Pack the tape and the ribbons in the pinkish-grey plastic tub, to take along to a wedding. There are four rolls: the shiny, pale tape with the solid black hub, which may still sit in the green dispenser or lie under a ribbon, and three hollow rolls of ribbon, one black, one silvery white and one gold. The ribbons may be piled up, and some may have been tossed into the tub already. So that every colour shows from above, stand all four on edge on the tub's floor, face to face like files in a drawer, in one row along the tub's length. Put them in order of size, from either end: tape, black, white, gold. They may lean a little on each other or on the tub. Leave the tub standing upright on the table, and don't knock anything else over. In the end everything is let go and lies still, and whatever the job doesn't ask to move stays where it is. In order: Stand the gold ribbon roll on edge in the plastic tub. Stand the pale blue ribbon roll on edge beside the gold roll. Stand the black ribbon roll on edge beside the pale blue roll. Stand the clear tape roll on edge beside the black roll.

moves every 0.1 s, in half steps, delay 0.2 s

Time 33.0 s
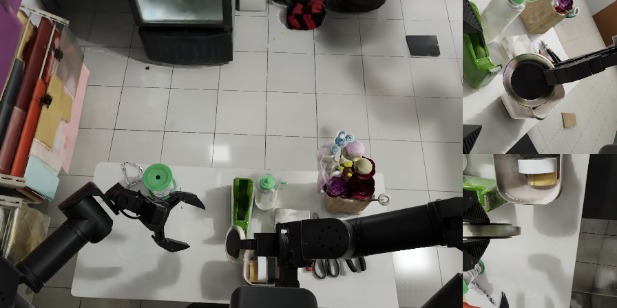C566 R504758297459590513409460490022e606655278 L473762311578561488462531413108e377708253

R592494473472508458490e494486492
R580498477476512461490e487492505
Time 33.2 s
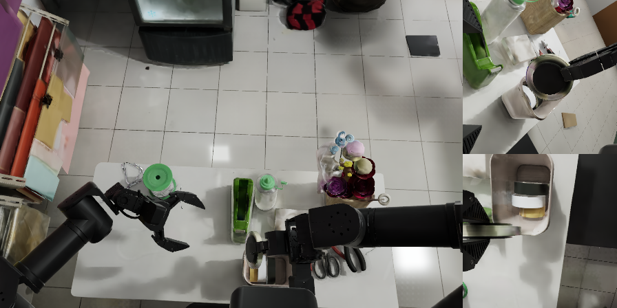C566 R516757293475597503403476494022e607653275 L473762311578561488462532413108e377708253

R561502478479510468490
R543502483484506477490
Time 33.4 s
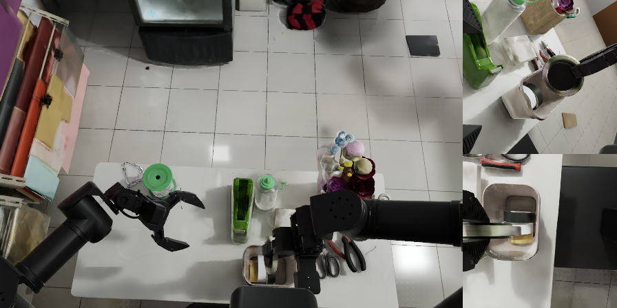C566 R525757291490599495401489500022e606652275 L472762311578562488462532413108e377707253

R522500491492504488490
R507500496
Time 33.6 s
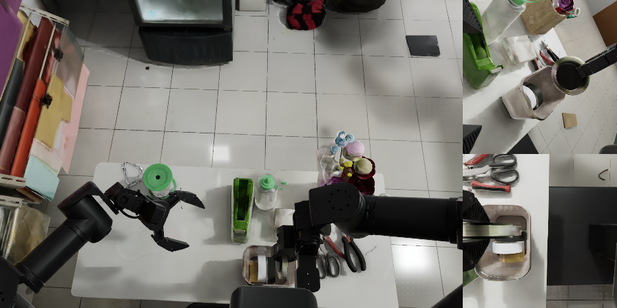C566 R529757289498599489400498502022e605651276 L472762311578562488462532413108e377707253

hold
hold
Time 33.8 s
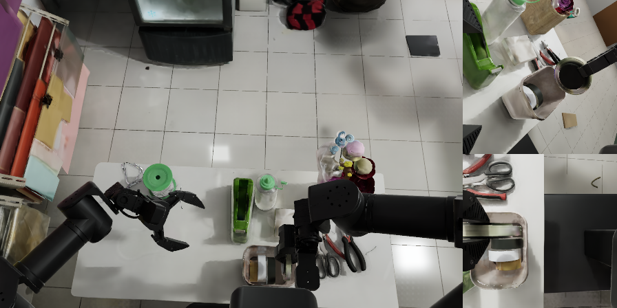C566 R530757289499599489400499503022e604651276 L472762311578562488462532413108e377707253

hold
R501528497
R499556498
R501582493
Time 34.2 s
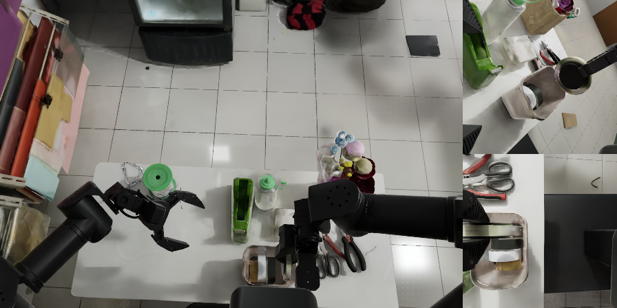C566 R530758289499599489400499503022e604651277 L472762311578562488462532413108e377707253

R501592493
R497588490496502497490
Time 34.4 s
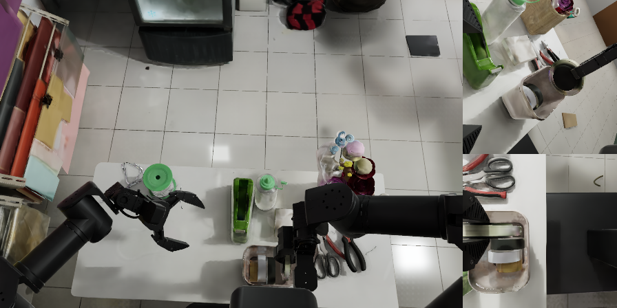C566 R530766290499599490400499504022e602654280 L472762311578562488462532413108e377707253

R491578491e476548546
R488564495e480546540
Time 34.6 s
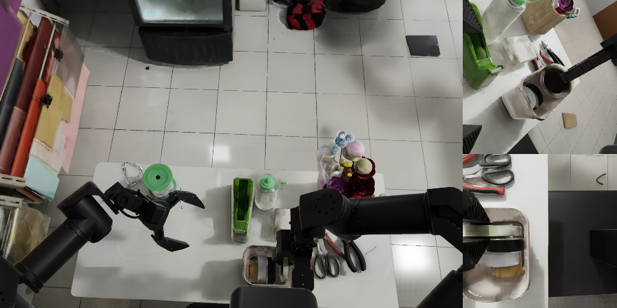C566 R530775289499599489400500504022e599657285 L472762311578562488462532413108e377707253

R484556495
R487548497
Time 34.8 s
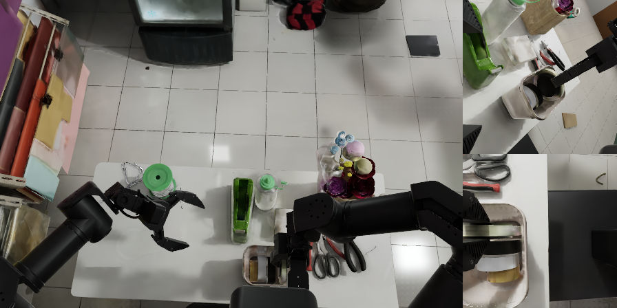C566 R529782289500599489400501505022e597661288 L472762311578562488462532413108e377707253

R494544496
R499540498
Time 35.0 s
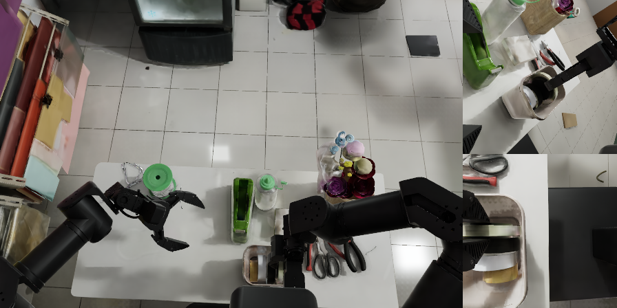C566 R527786289500599489400500504022e595664291 L472762311578562488462532413108e377707253

R501536497
R501520497
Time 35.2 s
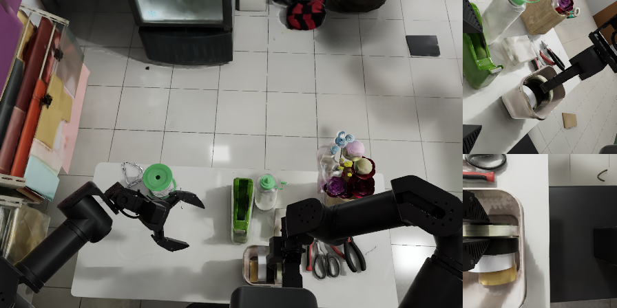C566 R527790289500599488400500504022e593667293 L472762311578562488462532413108e377707253

R501508497
R501508497
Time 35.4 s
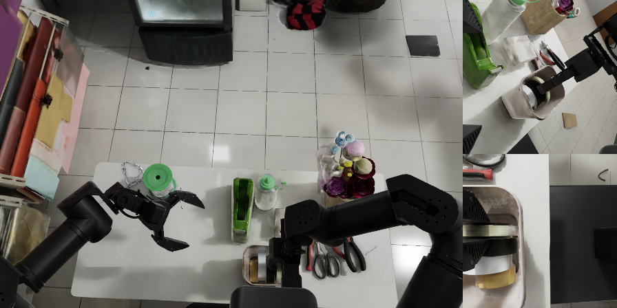C566 R527792289500599488400500504022e593668294 L472762311578562488462532413108e377707253

R501508497
R501506497
R501506497
R501506497
R502506499
R502504499498500501514
R501500497498500501506
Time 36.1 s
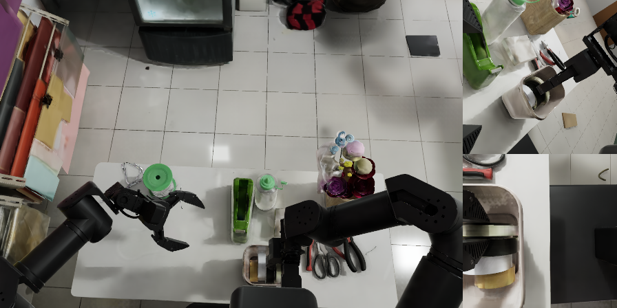C566 R527792289500599489400500504022e592668294 L472762311578562488462532413108e377707253

hold
R500498500
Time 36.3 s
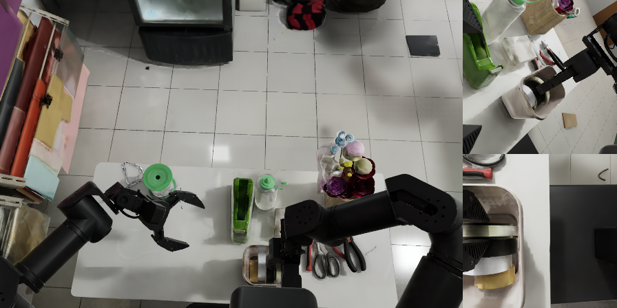C566 R527792289500599488400500504028e593668294 L472762311578562488462532413108e377707253

R499478498
R497456499
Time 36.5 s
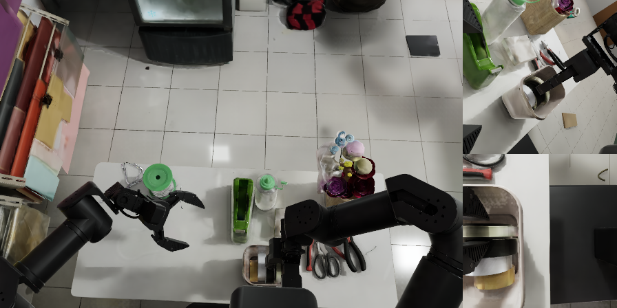C566 R527792288500599488400500504028e593668294 L472762311578562488462532413108e377707253

R491436505
R487426509
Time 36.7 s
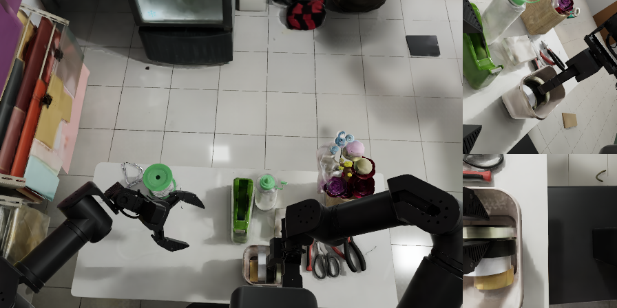C566 R528789288500599487400501504028e594666292 L472762311578562488462532413108e377707253

R484426535
R483428558
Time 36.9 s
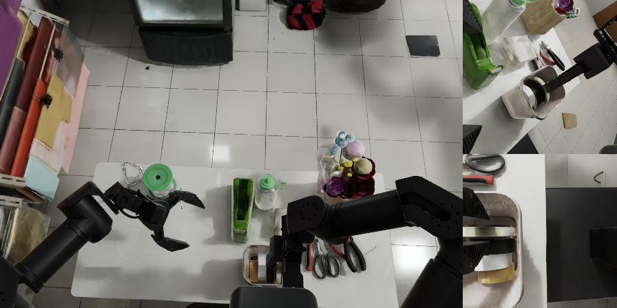C566 R527782288500599487400501505028e595662290 L472762311578562488462532413108e377707253

R485446564
R489462553e507506501
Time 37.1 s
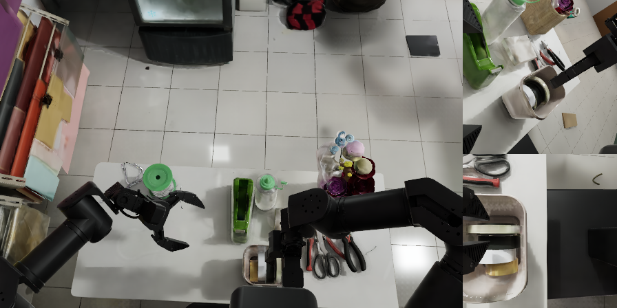C566 R526775293501599487400501504028e596660288 L472762311578562488462532413108e377707253

R495482530e508510503
R494494510
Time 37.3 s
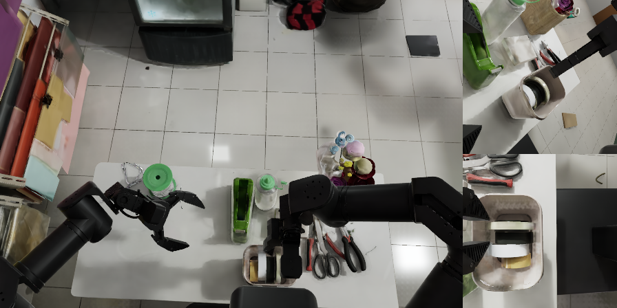C566 R525771299501599488400501504028e596660288 L472762311578562488462532413108e377707253

hold
hold
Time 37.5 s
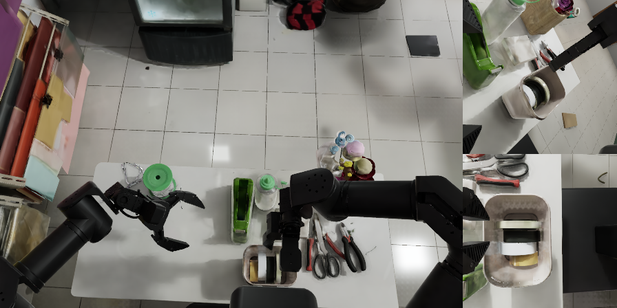C566 R525770300500599488400501504028e597661288 L472762311578562488462532413108e377707253

hold
hold
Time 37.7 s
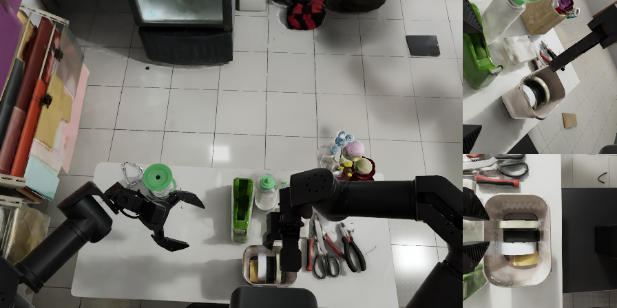C566 R525770300500599488400500504028e597661288 L472762311578562488462532413108e377707253

hold
hold
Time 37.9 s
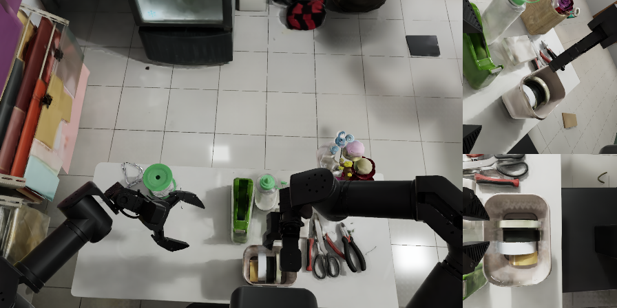C566 R524770300500599488400500504028e597661288 L472762311578562488462532413108e377707253

hold
hold
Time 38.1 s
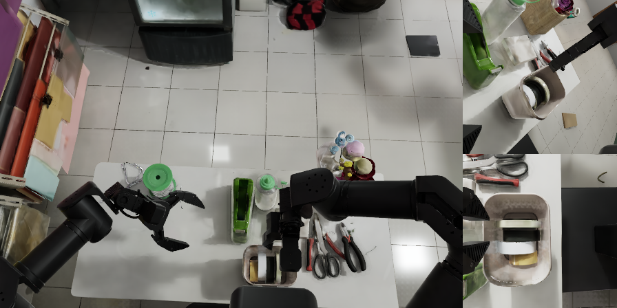C566 R524770300500599488400500504028e597661288 L472762311578562488462532413108e377707253

hold
hold
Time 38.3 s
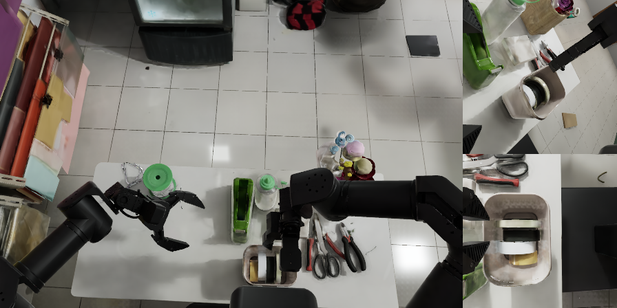C566 R524770300500599488400500504028e597661288 L472762311578562488462532413108e377707253

hold
hold
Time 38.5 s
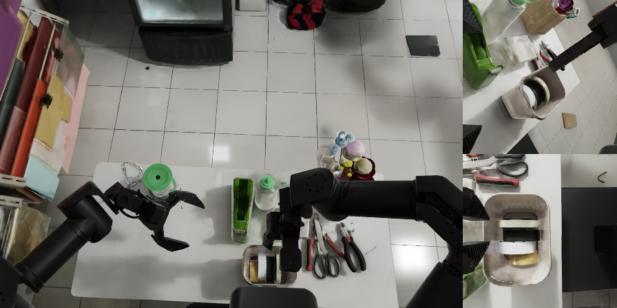C566 R524770300500599488400500504028e597661288 L472762311578562488462532413108e377707253

hold
hold
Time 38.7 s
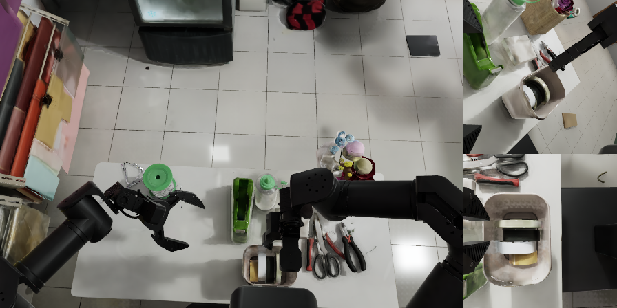C566 R524770300500599488400500504028e597661288 L472762311578562488462532413108e377707253

done
